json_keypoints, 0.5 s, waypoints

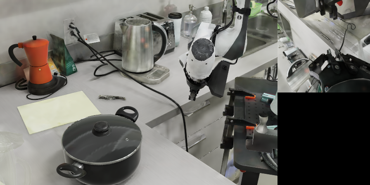R 344 -80 75, 7 -60 -80, 10 80 -59, 24. Camera 276 1111 751, 21 -84 -50, -97 -24 0
{"arm": {"points": [335.5, -9.0, 171.4, 341.5, -98.2, 88.3, 346.1, -62.6, 62.2]}}

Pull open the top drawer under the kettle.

{"arm": {"points": [327.3, -19.5, -7.7, 339.7, -134.0, -47.9, 343.4, -112.1, -85.5]}}
